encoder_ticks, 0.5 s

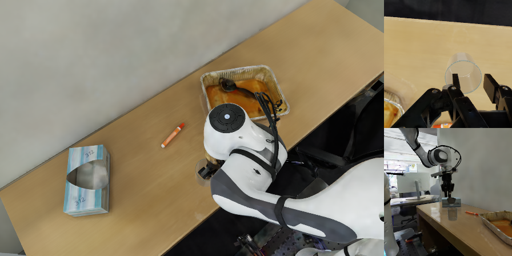R joints 2 -14 9 -144 -2 129 9, 430 75 195, 0 -6 -100, -4 100 -6, 40. Camera 280 311 974, 35 -30 -89, -64 -77 1
2070,1892,2156,414,2023,3511,2152,40

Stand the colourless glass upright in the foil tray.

2078,2000,2177,464,2018,3573,2200,40
